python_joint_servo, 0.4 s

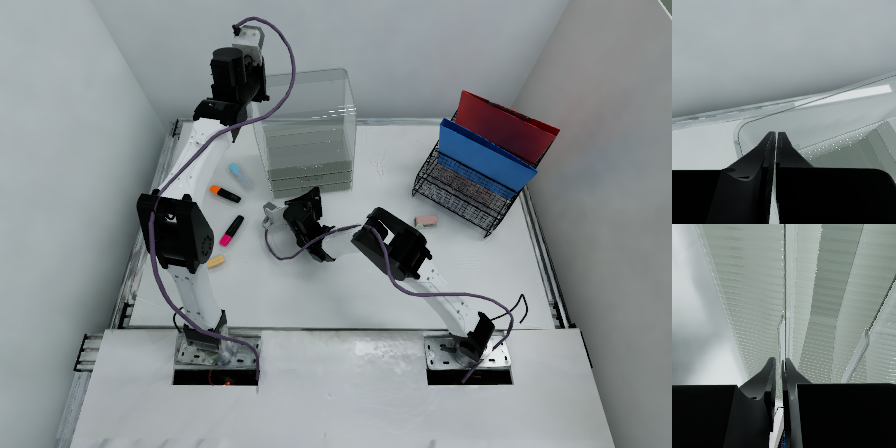R joints 52 143 86 37 46 -75, 441 83 54, 96 14 -25, 25 4 97, 4. L joints -6 111 109 -13 0 0, 579 201 339, 95 -17 -26, -18 -98 0, 0. Camera -166 17 965, 48 0 -88, 0 -100 0
right.servo_j([0.906, 2.496, 1.499, 0.649, 0.795, -1.312])
right.gripper.move(0.004)
left.servo_j([-0.097, 1.929, 1.899, -0.223, 0.003, 0.005])
left.gripper.move(0.000)

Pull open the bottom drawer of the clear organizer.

right.servo_j([0.971, 2.406, 1.325, 0.705, 0.854, -1.265])
right.gripper.move(0.000)
left.servo_j([-0.097, 1.937, 1.893, -0.244, 0.002, 0.007])
